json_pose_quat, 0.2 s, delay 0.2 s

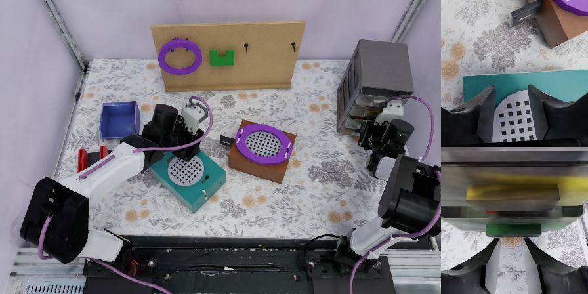R 393 -432 83, 90 -12 -42, -14 -99 -1, 27. L 318 113 125, 54 -51 -67, -68 -73 1, 38. Camera -173 12 972, 50 2 -87, 1 -100 -2
{"right": {"position": [0.393, -0.432, 0.083], "rotation": [0.034, 0.841, -0.061, 0.536], "gripper": 0.027}, "left": {"position": [0.318, 0.113, 0.125], "rotation": [0.153, 0.850, -0.334, 0.378], "gripper": 0.038}}

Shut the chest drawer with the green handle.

{"right": {"position": [0.404, -0.433, 0.094], "rotation": [0.039, 0.829, -0.067, 0.553]}}
